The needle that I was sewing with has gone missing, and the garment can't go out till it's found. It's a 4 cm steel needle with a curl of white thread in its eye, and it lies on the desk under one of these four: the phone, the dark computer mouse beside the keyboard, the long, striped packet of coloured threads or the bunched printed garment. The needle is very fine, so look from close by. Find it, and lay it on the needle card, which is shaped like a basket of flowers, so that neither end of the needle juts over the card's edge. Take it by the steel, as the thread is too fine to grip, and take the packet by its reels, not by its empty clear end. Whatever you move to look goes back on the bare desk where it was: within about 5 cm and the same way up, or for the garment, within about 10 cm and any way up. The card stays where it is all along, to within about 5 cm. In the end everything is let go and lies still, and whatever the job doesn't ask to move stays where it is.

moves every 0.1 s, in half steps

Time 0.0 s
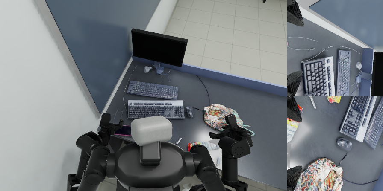C557 R613777365477581553591499540092e602757266 L446780389511558581599500487092e414764268

R498512492494480491500
R496526485489462482500
R500534477486456479500
R500534475484456479500e550440468
R500532475484456479495e558428470
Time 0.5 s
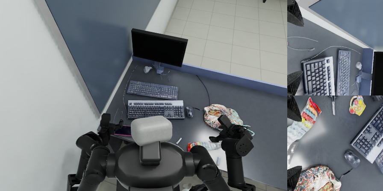C557 R612783361475590537571491570092e609749262 L446780389511558581599500487092e414764268

R501534473484456477495
R500536475484456477494
R498534478486456477500e548434495
R500534477486456479500e552428501
R501534471484456477500
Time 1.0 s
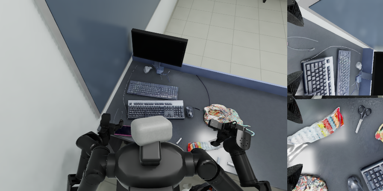C557 R612791356484597517534490593086e620734261 L446780389511558581599500487092e414764268

R500534475484456477500
R498534478484454479500
R498534478484454479495e539444529
R500534477486456477495e538442533
R499522482490474486500
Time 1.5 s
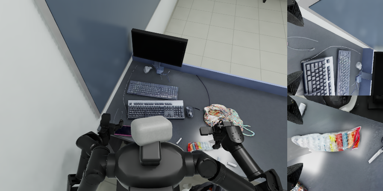C557 R612799351500600501495499600082e629722267 L446780389511558581599500487092e414764268

R496508491495492497500
hold
hold
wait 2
R478530495502500508500
R459560494504498514500
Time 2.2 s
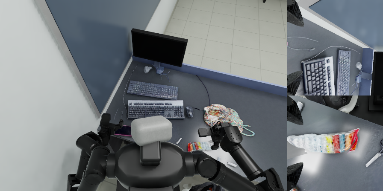C557 R608803350497600502492498600081e629721268 L446780389511558581599500487092e414764268

R456574489502498514500
R459572492502498514500
R476558494500500508500
R493548498
R501544502
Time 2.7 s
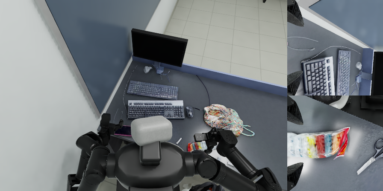C557 R601819349489599503492497600081e629723269 L446780389511558581599500487092e414764268

R502544501
R502526501500500500462
R502508501500500500462
R501500504502500499470
R501500504502500499488
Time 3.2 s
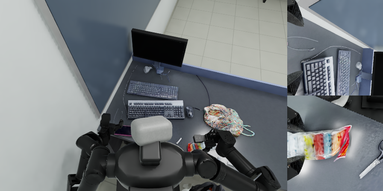C557 R601823349489599502492497600050e630724271 L446780389511558581599500487092e414764268

R501500502500500500494
R502500501500500500494
R502500499500500500494
R502500499500500500504
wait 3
R501472502
R501444504
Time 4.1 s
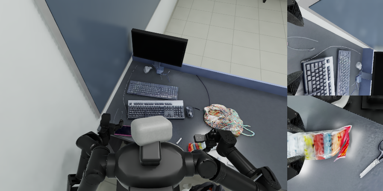C557 R602820349489599502492497600050e630724271 L446780389511558581599500487092e414764268

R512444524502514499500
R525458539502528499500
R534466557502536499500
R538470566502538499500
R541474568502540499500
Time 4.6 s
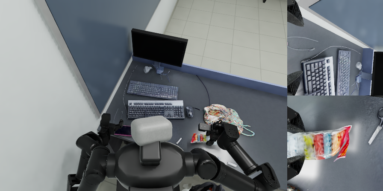C557 R610811360491599505521497598048e630725275 L446780389511558581599500487092e414764268

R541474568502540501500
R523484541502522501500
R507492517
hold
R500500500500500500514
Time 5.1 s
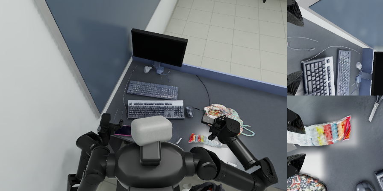C557 R615808366491599507534496594045e631726281 L446780389511558581599500487092e414764268

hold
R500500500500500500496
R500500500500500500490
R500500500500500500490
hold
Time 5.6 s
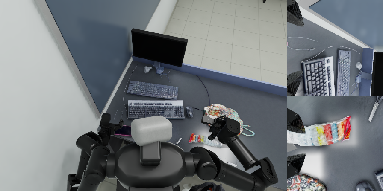C557 R615808366491599507534496594044e631727281 L446780389511558581599500487092e414764268

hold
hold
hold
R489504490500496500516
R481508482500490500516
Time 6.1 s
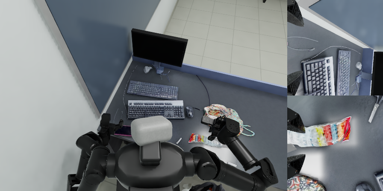C557 R613809365491599507533496594051e631727280 L446780389511558581599500487092e414764268

R475512478500488500529
R477512477500488500521
R481520482500492500519
R487528489500496500510
R492538492498496501505
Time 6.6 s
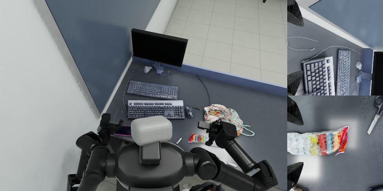C557 R609814361491599506526496597080e630727277 L446780389511558581599500487092e414764268

R497542497
R499544498
R499544498
R500526500500500500461
R498508501500500500461
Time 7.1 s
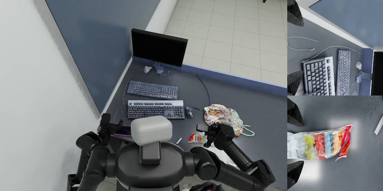C557 R609823361491599506525497597065e630729279 L446780389511558581599500487092e414764268

R499500502500500500469
R500500500500500500487
R499500498500500500494
R499500498500500500494
R499502498500500500494
R500500500500500500504
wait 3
R499476496
R497454495
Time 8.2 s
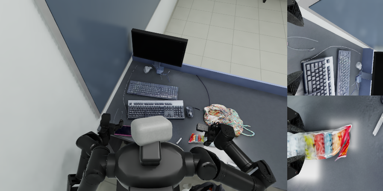C557 R609820360490599506526497597049e630728278 L446780389511558581599500487092e414764268

R487460481502482499500
R478478462502464499500
R474494447498458499500
R474500447498456499500
R482518463498472501500
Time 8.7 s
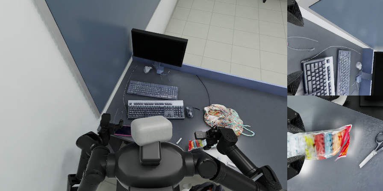C557 R602817351489599503494496600049e630723271 L446780389511558581599500487092e414764268

R492536479500492500500
R500534492
R499524496
R501510504500498500533
R501502504500498500533
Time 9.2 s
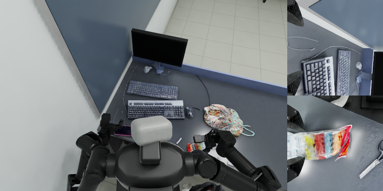C557 R601823349489599502492497600064e630723271 L446780389511558581599500487092e414764268

R501500504500500500525
R501498504500500500509
R503498505
R503498505
R501498504
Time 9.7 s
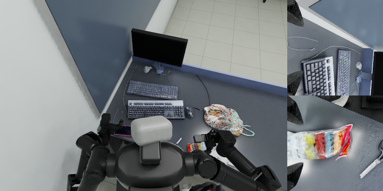C557 R602823349489599502492497600081e630723272 L446780389511558581599500487092e414764268

hold
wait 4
R500464500
R500428500
R494434524505486497500
R491458546509474494500
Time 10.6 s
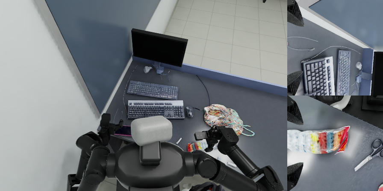C557 R601812352490599503485496599081e631721272 L446780389511558581599500487092e414764268

R491478567510462489500
R490490581511456489500
R489496584511454489500
R490498581511454487500
R490498581511454487494
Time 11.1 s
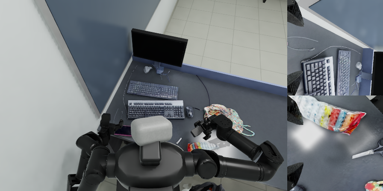C557 R597809373497599511446489584081e636709296 L446780389511558581599500487092e414764268

R490498579509454487494
R492498581509454487494
R492498581509452487500
R493500576509454487500
R492500579511454487500
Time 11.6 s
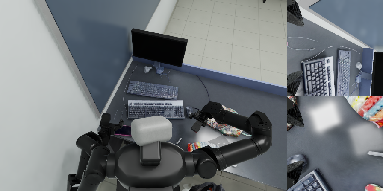C557 R594808395500598521415489552075e630691324 L446780389511558581599500487092e414764268

R490500579511454487500
R490500581509454487500
R488500582509454487494
R489500584511454489494
R488500580511454489494
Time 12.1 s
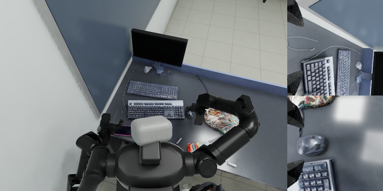C557 R590807416499595531401496510070e619686341 L446780389511558581599500487092e414764268

R490500579511456487500
R493500545506476492500
R501502512499494498500
R503506497
R501504498
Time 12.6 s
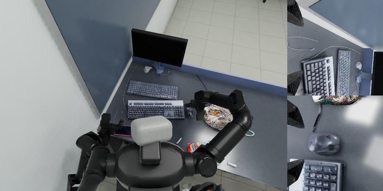C557 R589806425498594534400500495068e613685347 L446780389511558581599500487092e414764268

R501504496
R501504496
R501504498
R501504498
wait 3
R505530495502508499500
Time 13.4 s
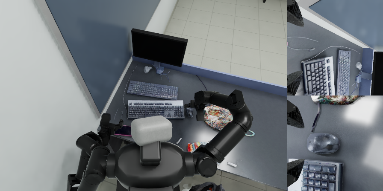C557 R589808425499594535400500496068e613686348 L446780389511558581599500487092e414764268

R510560489502516499500
R505562480496510501500
R499544490
R497530505
R497530503
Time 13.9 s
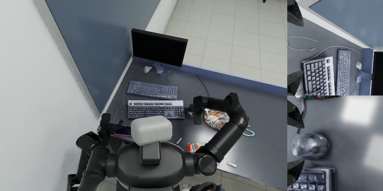C557 R591820422500594534400500502068e612693350 L446780389511558581599500487092e414764268

R507520502
R513508501
R507508502
R500516500
R496512499500500500472
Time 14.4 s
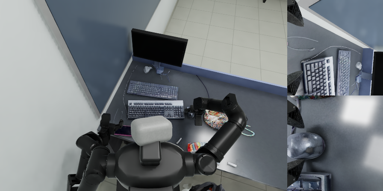C557 R592823422501594534400500502065e611695350 L446780389511558581599500487092e414764268

R494504502500500500472
R495500503502500499479
R497500503502500499483
R496500501500500500483
R498500499500500500483
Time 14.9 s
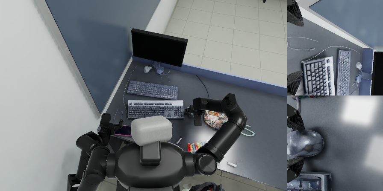C557 R592823423501594534400500502057e611695351 L446780389511558581599500487092e414764268

hold
hold
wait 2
R503480510
R508460521
R518460553
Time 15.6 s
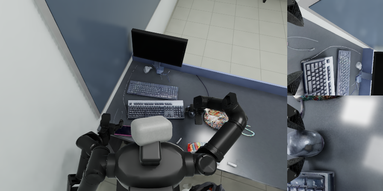C557 R593820425501594533400500501057e610694351 L446780389511558581599500487092e414764268

R524472574
R527482580
R528486575
R519490547
R507494519
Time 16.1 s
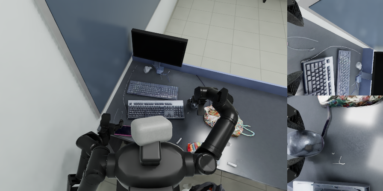C557 R598816439501594535400500502057e602696358 L446780389511558581599500487092e414764268

hold
hold
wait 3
R480502528500522500490
R463502555500542500490
R458518552501532502490
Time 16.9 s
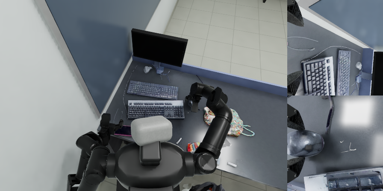C557 R593816446507594534402500520057e596701361 L446780389511558581599500487092e414764268

R479536530500520500490
R500540506499510498490
R498532501
R502516501500500500514
R500508500500500500511
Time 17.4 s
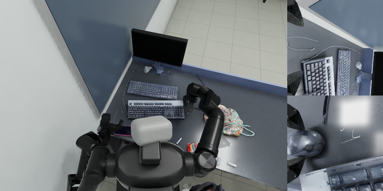C557 R592823449509594533403500526061e589709363 L446780389511558581599500487092e414764268

R499502498500500500509
hold
hold
hold
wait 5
R502468499
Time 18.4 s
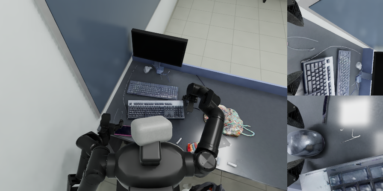C557 R592822448509594533403500526067e590708363 L446780389511558581599500487092e414764268

R502436499
R494432487494492502488
R487444473490486503488
R484470448482476503467
R482488430476470502473
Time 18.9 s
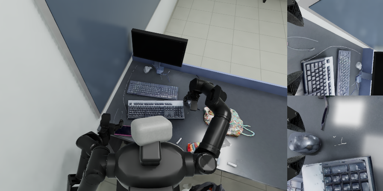C557 R589812437504598521401501512044e594697362 L446780389511558581599500487092e414764268

R482498424476470502460
R476500426476468504471
R487500460486482502481
R495496497498496501493
R500496508
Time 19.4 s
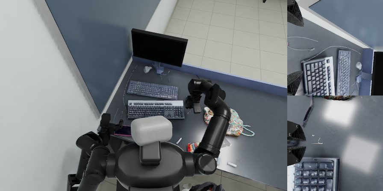C557 R586813425499600508400500495010e593695362 L446780389511558581599500487092e414764268

R500496508
R502496508
R502496506
R501498504
R501498504
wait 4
R499524490
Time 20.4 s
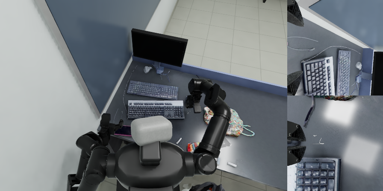C557 R586813426499600509400500495009e593695362 L446780389511558581599500487092e414764268

R500548475
R500556469
R499546480
R498530492
R497518497
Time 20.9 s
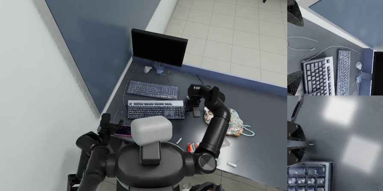C557 R587822422499600509400500496009e594700362 L446780389511558581599500487092e414764268

R498512499
R496512499
R495508497
R496504499
hold
R497502497
R497502497
R497502497
hold
hold
hold
R499504498
R499504498
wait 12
R499504498
R499504498
R499504498
R499504498
R499504498
R499504498
R499504498
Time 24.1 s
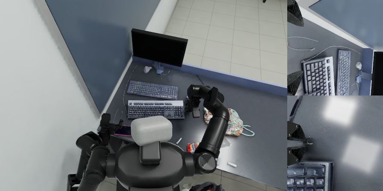C557 R586824423499600509400500496009e593701362 L446780389511558581599500487092e414764268

R499504498
R499504498
R499504498
R499504498
R499504498
R499504496
R499504496
R499504498
R499504498
R499504498
R499504496500498500491
R499504496500498500491
R503504497499500498495
R507502496
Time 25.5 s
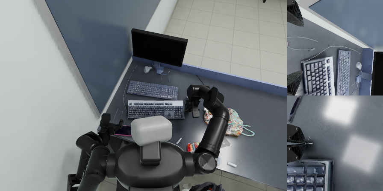C557 R585824423499600509400499495001e593701362 L446780389511558581599500487092e414764268

R507502496
R505504497
R505494497
R505484497
R504468499
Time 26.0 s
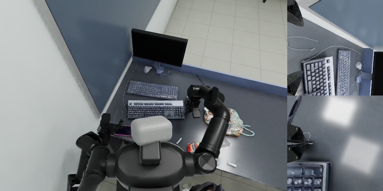C557 R586823421500600508400500495001e594700362 L446780389511558581599500487092e414764268

R498454507
R496466507
R496484507
R497494503
R497494503
R497494505
R497494505
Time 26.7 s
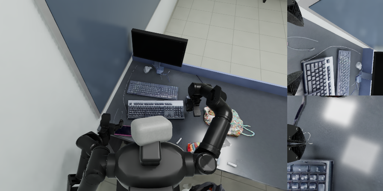C557 R586818422500600508400500495001e595697361 L446780389511558581599500487092e414764268

R497496505
R499496502
hold
hold
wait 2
R496486470
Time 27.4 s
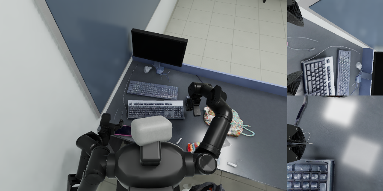C557 R586817421500600509400501495001e597695360 L446780389511558581599500487092e414764268

R492470440496500501500
R483468428
R479476429496500501500
R469488423
R461492430496498501500
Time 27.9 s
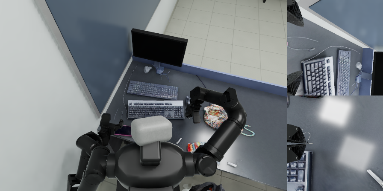C557 R581812403500600505400500495001e608688352 L446780389511558581599500487092e414764268

R443496441
R433498458498500501500
R423498473
R417500485
R413502492
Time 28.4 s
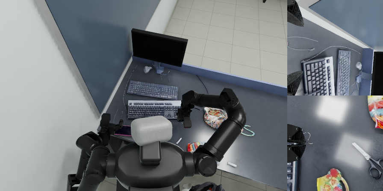C557 R563811395500600504400500496001e606687353 L446780389511558581599500487092e414764268

R416502493
R416502493
R415504491
R415504485502498501500
R418502480504498501500
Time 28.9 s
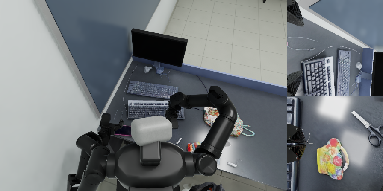C557 R542811394500600506400500496001e597689359 L446780389511558581599500487092e414764268

R421502467504498499500
R420502463504498501500
R451504472
R484504488
hold
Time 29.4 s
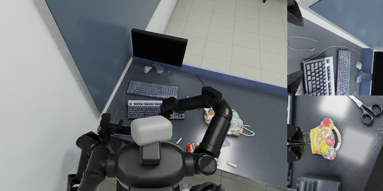C557 R530811388499600508400500495001e592690362 L446780389511558581599500487092e414764268

hold
R504518491
R507532480
R506540469
R507538471
R505532480
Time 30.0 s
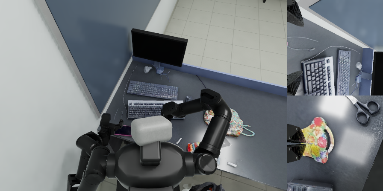C557 R531818384499600508400500495001e592694362 L446780389511558581599500487092e414764268

R503524489
R501518496
R500518500
R500512500500500500514
R500506500500500500512
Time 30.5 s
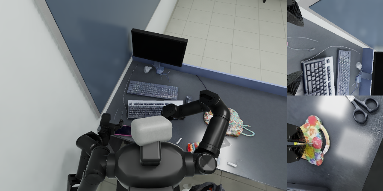C557 R532822383499600508400500495005e592696363 L446780389511558581599500487092e414764268

R499502502502500499509
hold
hold
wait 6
R511470510
R520438522502502499500
